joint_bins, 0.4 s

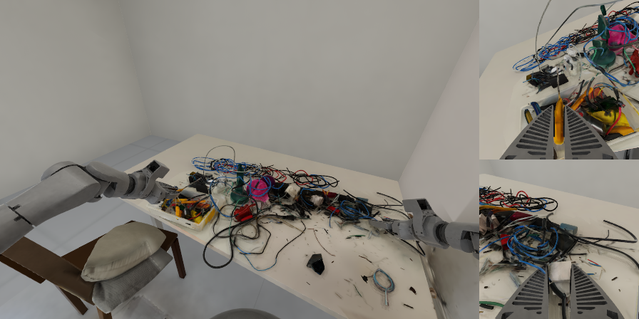R joints -82 -48 17 -87 34 -36 25, 435 -531 17, 76 9 -64, 12 -99 0, 41. L joints 58 61 14 -113 -32 48 -20, 500 282 120, 69 -27 -67, -59 -75 -30, 16. Base. Camera -118 24 617, 87 0 -49, 0 -100 0

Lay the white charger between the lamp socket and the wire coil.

128 128 128 128 128 128 128 0 148 66 100 92 99 195 227 0 128 128 128
